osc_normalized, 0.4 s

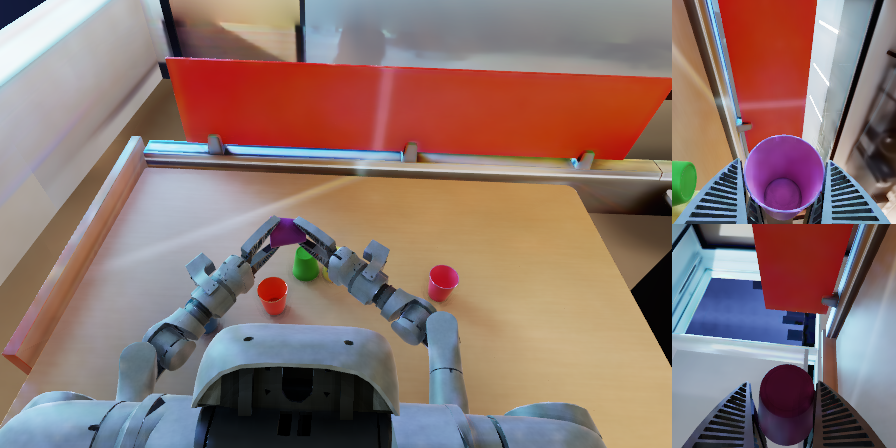R 571 63 213, 62 78 10, 14 2 -99, 66. L 567 122 209, 83 -55 11, -14 -1 99, 84. Camera -84 -17 959, 68 0 -74, 3 -100 3

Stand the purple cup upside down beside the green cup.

[-0.001, 0.002, -0.001, 0.000, 0.000, 0.003, 0.19, 0.001, -0.001, 0.005, 0.000, 0.000, 0.000, -0.31]
